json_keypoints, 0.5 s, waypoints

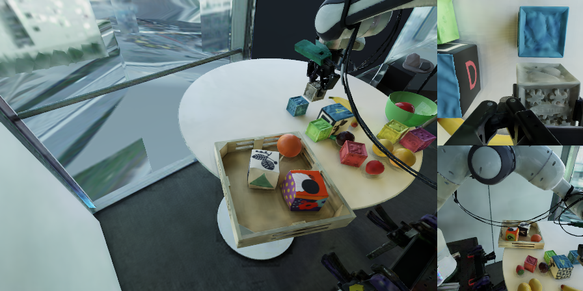R 694 -256 85, -3 0 -100, 97 -25 -3, 50. Camera 323 445 518, 57 -39 -72, -56 -83 0
{"arm": {"points": [697.6, -256.5, 204.5, 660.6, -247.3, 85.5, 728.3, -265.0, 83.7]}}

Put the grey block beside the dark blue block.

{"arm": {"points": [698.6, -252.1, 150.2, 683.6, -248.7, 30.2, 712.8, -256.3, 30.1]}}
